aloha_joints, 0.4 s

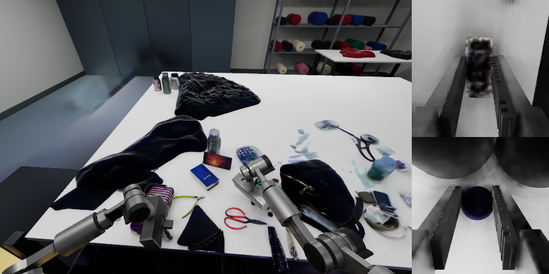R joints 146 -105 -100 -32 -21 82 71, 619 -223 14, 24 -30 -92, -78 -63 0, 19. L joints -110 -85 146 -94 -25 90 30, 459 153 13, 2 -21 -98, -100 -5 0, 15. Torso joints 666. Base. Camera 140 -1 763, 79 1 -61, 1 -100 0
[-1.915, -1.477, 2.541, -1.635, -0.440, 1.566, 0.516, 0.16, 2.552, -1.830, -1.750, -0.560, -0.360, 1.426, 1.237, 0.21, 0.666, 0.000, 0.000, 0.000]

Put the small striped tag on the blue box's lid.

[-1.924, -1.485, 2.544, -1.654, -0.448, 1.601, 0.497, 0.09, 2.549, -1.830, -1.750, -0.607, -0.359, 1.466, 1.224, 0.12, 0.666, 0.000, 0.000, 0.000]
